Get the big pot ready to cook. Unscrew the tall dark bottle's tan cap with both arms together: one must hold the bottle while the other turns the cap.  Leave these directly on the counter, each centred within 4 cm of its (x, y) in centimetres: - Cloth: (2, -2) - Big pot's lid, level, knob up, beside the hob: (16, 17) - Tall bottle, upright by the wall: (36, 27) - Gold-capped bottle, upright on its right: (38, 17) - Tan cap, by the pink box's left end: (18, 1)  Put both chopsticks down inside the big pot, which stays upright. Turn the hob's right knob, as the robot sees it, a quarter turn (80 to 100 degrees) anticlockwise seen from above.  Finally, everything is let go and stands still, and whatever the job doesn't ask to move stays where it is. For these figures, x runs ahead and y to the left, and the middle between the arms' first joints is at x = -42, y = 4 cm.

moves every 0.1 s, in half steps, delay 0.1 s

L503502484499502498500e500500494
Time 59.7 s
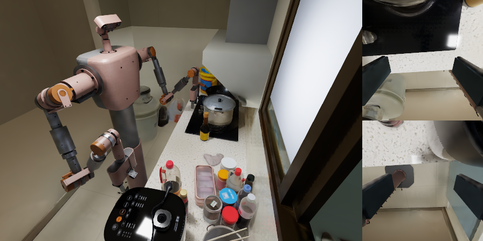C534 R440680380503600501466502406078e388670386 L529680566498600501465500406078e476666581

L508500442500508494500e500498477
L509500386498514488500e497496456
L504496335494520483500e492494437
L491486301490524478500e488490426
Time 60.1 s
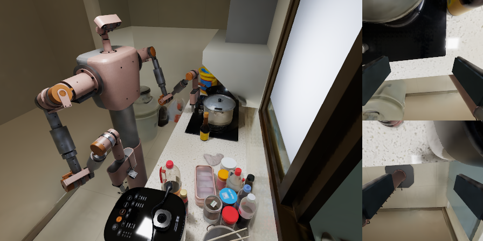C534 R440680380503600501466502406078e388670386 L530682545506600498458501409078e475665574

L474474284487526475500e486486422
L460464285484528474500e485484423
L449456308483526476500e484482431
L449456348484520480500e486484445
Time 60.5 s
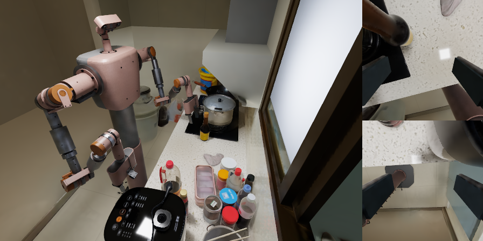C534 R440680380503600501466502406078e388670386 L523676502521596484443499418078e472663560

L466468408491512486500e492490467
L487484464498506494500e499494485
L498494494
L500494500
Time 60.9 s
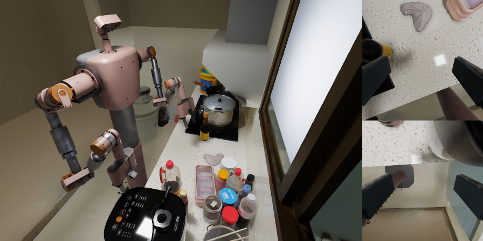C534 R440680380503600501466502406078e388670386 L518672490525594479438499421078e471661554

L500494500
L502494499
L503496501
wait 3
L504502494e501500502
L511510479499498496500e507498502
L523524458498496494500e516494503
L531540440498496494500e524490502
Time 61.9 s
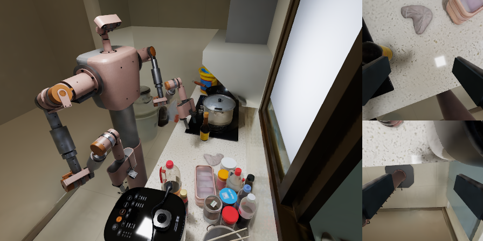C534 R440680380503600501466502406078e388670386 L522675483529593479440500420078e474660554

L539554431500496494500e530484502
L545566430500494494500e537482502
L552578432497492492500e537480503
L555588442497490492500e539478503
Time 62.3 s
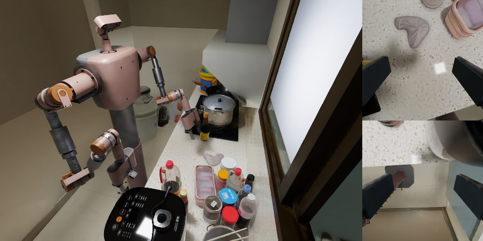C534 R440680380503600501466502406078e388670386 L530688470534591478445501417078e480657555

L558592455500490494500e539476503
L562592471498490494500e539476501
L563588486499488496500e535478502
L561580497499488496500e530478502
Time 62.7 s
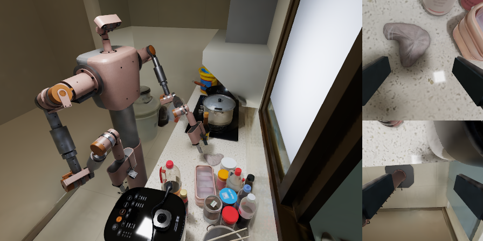C534 R440680380503600501466502406078e388670386 L544708462540589479453500412078e487652555

L553564504497490497500e526482501
L541548508499492498500e518486502
L526528507e511490500
L510510503e504496501
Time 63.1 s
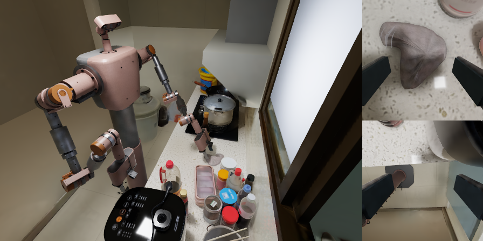C534 R440680380503600501466502406078e388670386 L551717464542589481458500409078e491650555

hold
hold
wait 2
L507512495e499498496
L519538489e498492482
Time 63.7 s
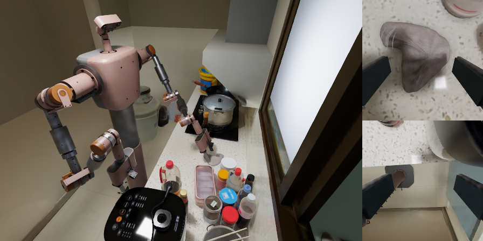C534 R440680380503600501466502406078e388670386 L552718463542589481457500409078e491649554

L526556489e497486474
L521546494e498488477
L510520498e499494492
L500506500
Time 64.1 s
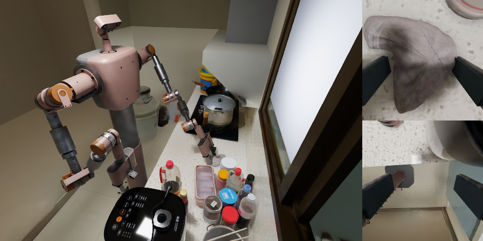C534 R440680380503600501466502406078e388670386 L557725460542588480457500410078e491646550

L497506503
L499504503
L499504503
L498506505
L499504504
L499504503
L499504503
L499504503500498500460
L497504503500498500460
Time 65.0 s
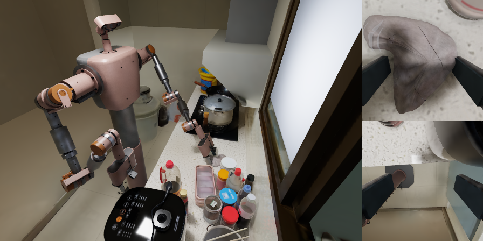C534 R440680380503600501466502406078e388670386 L557724459543588479457499410054e491646550

L497506503501500502460
L498508507501498502460
L497510510501498502460
L497510510501500502460
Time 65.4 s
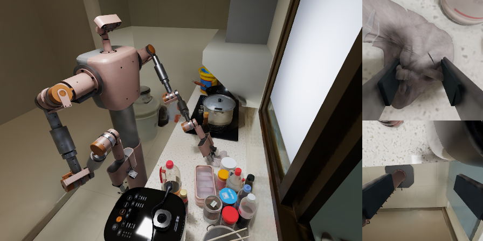C534 R440680380503600501466502406078e388670386 L557723459543587478457499410042e491646550

L497510510501500502460
L496492508
L496472508
L489448504
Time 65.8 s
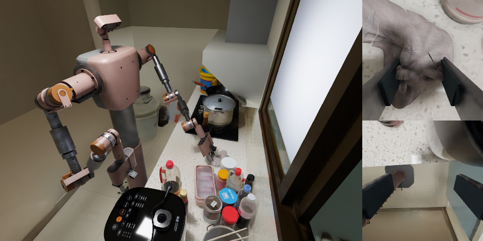C534 R440680380503600501466502406078e388670386 L556721461542588480458499409042e492647551

L483428494
L474422488
L467424486
L474440486
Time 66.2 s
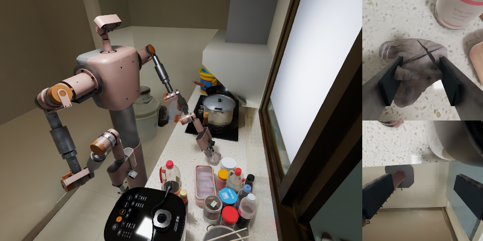C534 R440680380503600501466502406078e388670386 L550706460542589480458500409042e493646552

L481454490
L490474495
L497492497
hold
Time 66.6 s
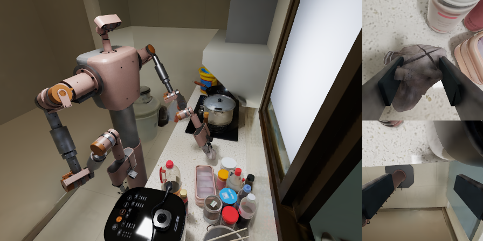C534 R440680380503600501466502406078e388670386 L549701458542588479457499410042e493646552

hold
hold
hold
L487510498502504499490e492508501
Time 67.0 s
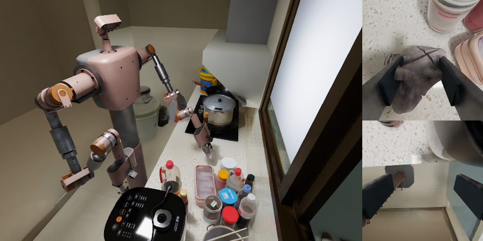C534 R440680380503600501466502406078e388670386 L549702458542588480457499410042e492647552

L452534492502518499490e471534515
L405562486499536498490e442564534
L365576485495548498490e415586552
L338576489494552496490e397590563
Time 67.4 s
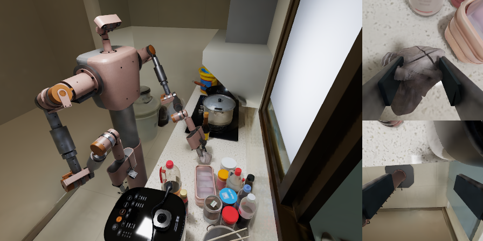C534 R440680380503600501466502406078e388670386 L527713455537587467433500426042e479658559

L327560493492550495490e387582565
L335540498490544495490e389568564
L368522501490532495490e407548553
L416512503493518498490e440526535
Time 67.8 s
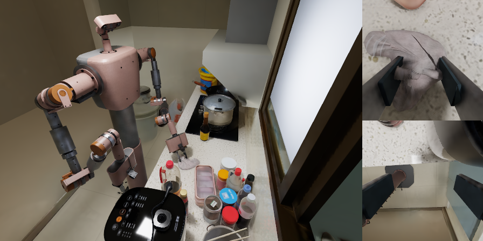C534 R440680380503600501466502406078e388670386 L497720454529583452414500448042e462670568

L465504502496508501490e476510515
L492502503
hold
hold
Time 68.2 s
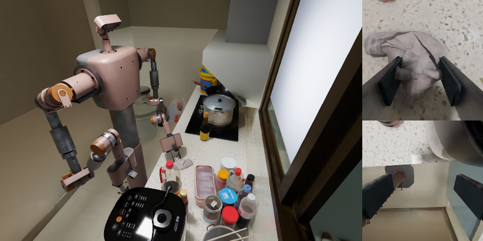C534 R440680380503600501466502406078e388670386 L495720454528582450413499450042e458672571

hold
L500500500500500500537
L500500500500500500537
L500500500500500500526
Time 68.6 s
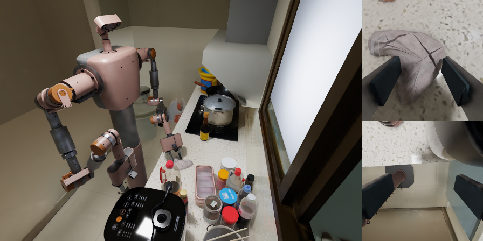C534 R440680380503600501466502406078e388670386 L495720454528582450413499450077e458672571

hold
hold
hold
hold
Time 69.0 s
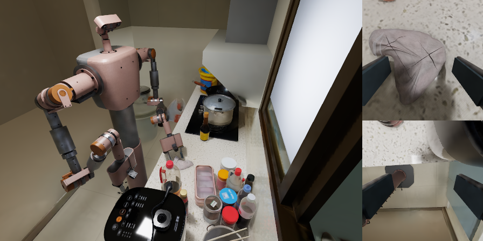C534 R440680380503600501466502406078e388670386 L495720454528582450413499450078e457672572

L499476503496494495500
L499450504492488490500
L498426511486482486500
L499410515484476485500e426514506
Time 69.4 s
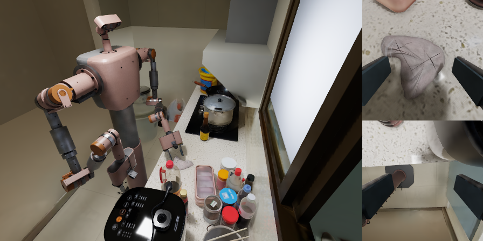C534 R440680380503600501466502406078e388670386 L496708456540576448419502441078e451674574

L510412533481476483500e423514515
L522422547481476483500
L532432563483476483500
L538436569483476483500
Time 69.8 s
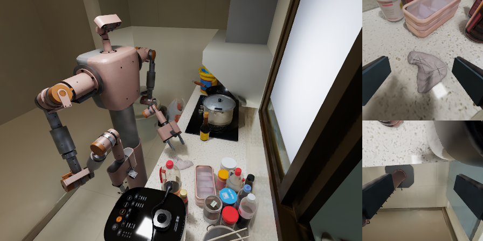C534 R440680380503600501466502406078e388670386 L501692466558562448432502427078e439676579

L541436572483476483500e447506541
L541436570483476483500e442504534
L532450559485478488500
L523462547490484491500
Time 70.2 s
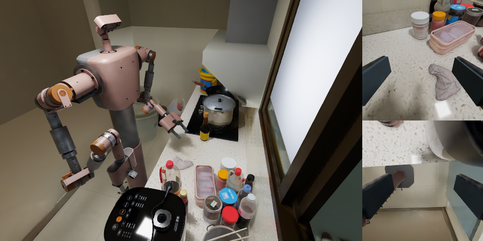C534 R440680380503600501466502406078e388670386 L509679479573549452445500417078e432677585

L513482523496492495500
L502496506
hold
hold
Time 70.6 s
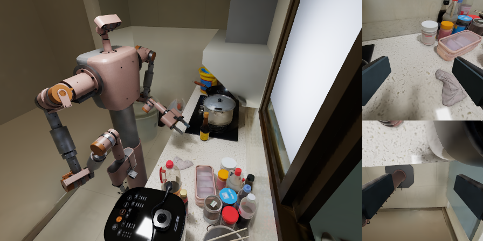C534 R440680380503600501466502406078e388670386 L510678481575547453447500415078e431677588

hold
L505504507499498498500e502500506
L519512523499490496500e505500513
L538522546501480496500e511502517
L551526564503472490500e515502522
L559522581501468485500e517500530
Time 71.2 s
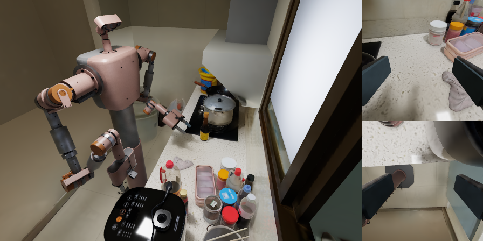C534 R440680380503600501466502406078e388670386 L518682492583543466462501408078e432677592

L564518587499468481500e519500536
L563512590498468477500e522500537
L557502586497472475500e521498535
L550496578496476476500e519498534
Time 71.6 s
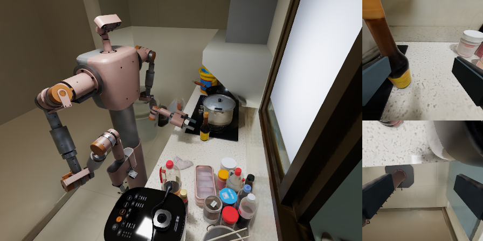C534 R440680380503600501466502406078e388670386 L529684508594530483482502402078e436677597

L539492567496480476500e517498528
L528492547498488482500e513498523
L517496528498494490500e507498514
L506498511e504500505
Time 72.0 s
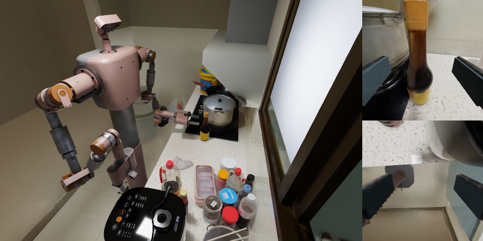C534 R440680380503600501466502406078e388670386 L536682519598518492492500400078e438676602

hold
hold
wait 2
L527504499e518500496
L579510495e551498488
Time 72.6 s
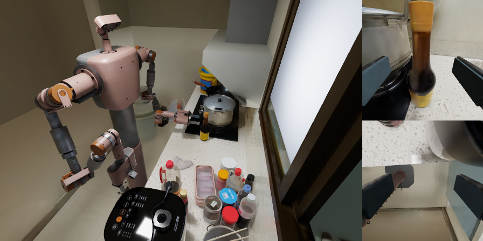C534 R440680380503600501466502406078e388670386 L537682519598517493493500400078e441676602

L590508497e557496486
L549500499e531498493
L513498500
hold
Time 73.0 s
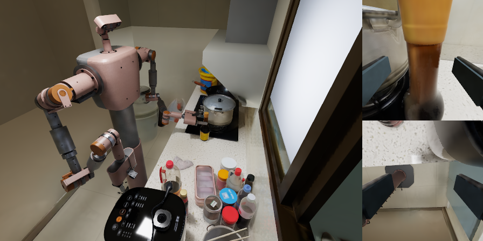C534 R440680380503600501466502406078e388670386 L549683518598516493493500400078e447676600

hold
hold
L499502498500500500460
L501500496500500500460
L499500498500500500460
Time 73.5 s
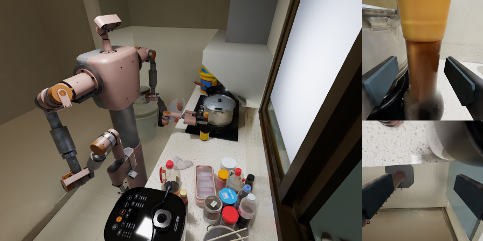C534 R440680380503600501466502406078e388670386 L549683518598517493493500400038e447676600

L500500500500500500460
L500500500500500500467
L500500500500500500467
L500500500500500500468
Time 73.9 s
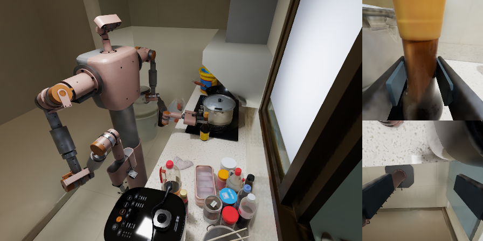C534 R440680380503600501466502406078e388670386 L549683518598517493493500400033e447676600

hold
L499482498
L498462494
L484446474499506498490
L475434454499512498490
L471436443497514499490
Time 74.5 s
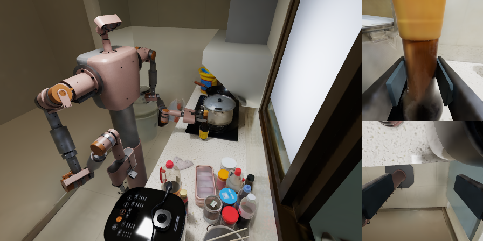C534 R440680380503600501466502406078e388670386 L546676513598518489489502401033e447676598

L468438441497514499490e485504469
L474448452497512499490e482504473
L480460463496510499490
L489476481
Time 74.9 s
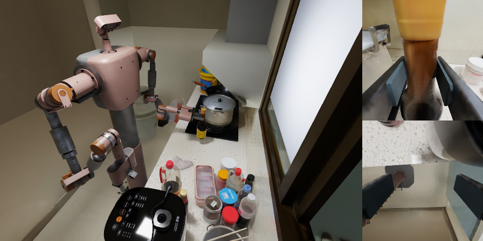C534 R440680380503600501466502406078e388670386 L541666503596518480480501402033e445676593

L499488496
L500494500
L500494500
L502494499
L502494499
L500496500
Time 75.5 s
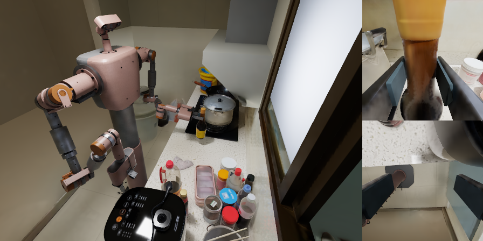C534 R440680380503600501466502406078e388670386 L540665502596518479479500402033e445676593

hold
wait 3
L498498484503506501490e505500496
L492492443506522506490e515498488
L479482397506540511490e526496478
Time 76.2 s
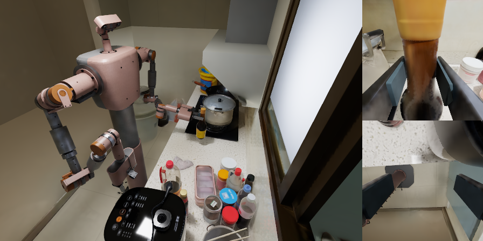C534 R440680380503600501466502406078e388670386 L539664494593522469468504405033e447676591

L465468374503548509490e533494473
L458458385499546504490e529494475
L468466424498532501490e520496484
L486484469498512501490e508498493
